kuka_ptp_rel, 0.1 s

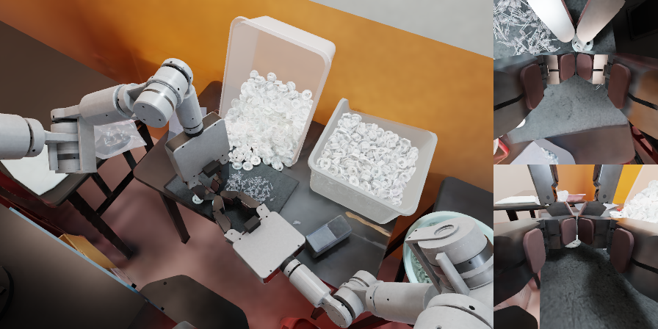R joints -23 77 -58 -76 92 -55 -10, 426 36 39, 34 92 -19, 94 -35 -3, 12. L joints -133 -100 151 -94 -41 113 31, 436 63 25, -2 -12 -99, -94 34 -3, 12. Camera 75 -252 932, 47 26 -85, 49 -87 0

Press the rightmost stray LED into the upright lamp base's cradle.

R: GRIP(11.9)
L: PTP_REL {A1 0.04, A2 -0.07, A3 0.12, A4 0.11, A5 0.08, A6 -0.11, A7 -0.03}
L: GRIP(12.2)
